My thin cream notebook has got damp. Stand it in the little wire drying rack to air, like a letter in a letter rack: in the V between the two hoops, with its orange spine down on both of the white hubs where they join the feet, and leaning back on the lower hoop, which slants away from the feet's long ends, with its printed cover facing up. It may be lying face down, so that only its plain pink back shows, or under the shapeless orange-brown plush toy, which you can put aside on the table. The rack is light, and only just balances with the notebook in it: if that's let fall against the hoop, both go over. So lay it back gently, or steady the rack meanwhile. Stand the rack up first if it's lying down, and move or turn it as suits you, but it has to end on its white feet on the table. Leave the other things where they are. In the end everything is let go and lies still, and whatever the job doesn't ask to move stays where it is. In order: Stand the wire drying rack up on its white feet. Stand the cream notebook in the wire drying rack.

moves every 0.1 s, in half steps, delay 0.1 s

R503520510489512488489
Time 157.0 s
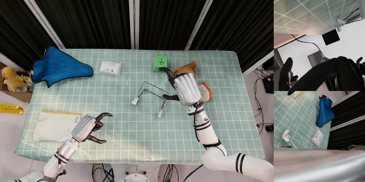C568 R524643316420550534480425563106e600615235 L467682279596526486524462589104e388620226

R502542520477524475489
R496546522470526475486
R497546524471526477492
R497546524471526477488
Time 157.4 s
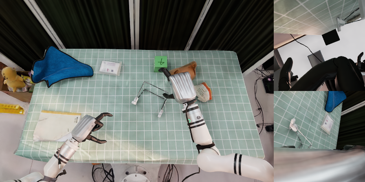C568 R525651320438569538478439576090e597614239 L467682279596526486524462589104e388620226

R496546522471528477492
R495546523471528477488
R495548523471528477492
R499548526471530474487
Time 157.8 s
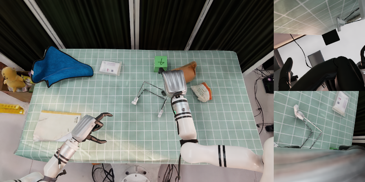C568 R526662325461586532485459590073e585612249 L467682279596526486524462589104e388620226

R499548526473530473491
R496548522473528473488
R496550522473528473492
R495550521475526476490
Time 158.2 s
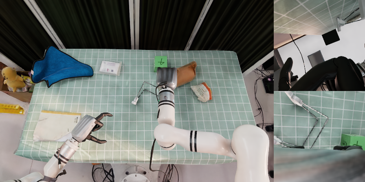C568 R527672331487597520497479598053e566611256 L467682279596526486524462589104e388620226

R493552515478524479494
R493556507486514490500
R492560503
R498562501
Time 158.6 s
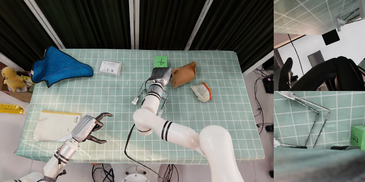C568 R526682334500600509509491599044e548614257 L467682279596526486524462589104e388620226

R500560500
R502538499
R502514499
hold
